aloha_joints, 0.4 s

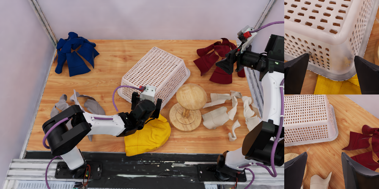R joints -18 84 82 -36 -57 -33, 390 -293 289, 66 66 -34, 70 -71 -1, 60. L joints -58 96 42 24 -37 -19, 297 8 78, 88 -26 -40, -29 -96 0, 80. Camera -170 13 951, 51 3 -86, 2 -100 -2
[-1.014, 1.667, 0.733, 0.412, -0.648, -0.328, 0.92, -0.307, 1.474, 1.431, -0.635, -0.988, -0.582, 0.70]

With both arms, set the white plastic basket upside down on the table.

[-0.961, 1.699, 0.755, 0.435, -0.598, -0.294, 0.92, -0.307, 1.474, 1.431, -0.635, -0.988, -0.582, 0.70]
